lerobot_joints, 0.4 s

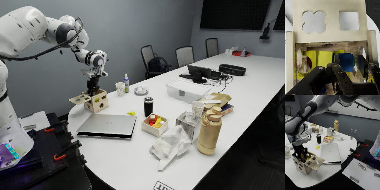R joints 26 62 15 -73 2 115 23, 479 442 129, -42 3 -91, -15 98 11, 37. Camera 128 -653 639, 56 70 -44, 77 -63 -1
{"j1.pos": 26.1, "j2.pos": 61.8, "j3.pos": 14.9, "j4.pos": -73.5, "j5.pos": 1.8, "j6.pos": 115.2, "j7.pos": 23.3, "grip.pos": 42}

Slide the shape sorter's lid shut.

{"j1.pos": 25.7, "j2.pos": 59.8, "j3.pos": 15.0, "j4.pos": -72.0, "j5.pos": 2.0, "j6.pos": 111.5, "j7.pos": 23.4, "grip.pos": 42}
